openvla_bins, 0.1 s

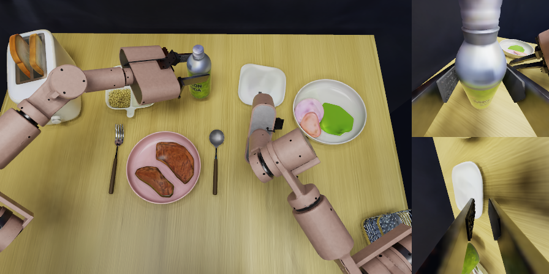R 149 -76 830, 15 -40 90, -9 90 42, 19. L -20 -181 767, 84 -23 50, 42 84 -33, 62. Camera 802, -4 -35 -94

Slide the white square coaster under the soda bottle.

129 127 133 128 129 128 55 128 128 128 128 128 128 159
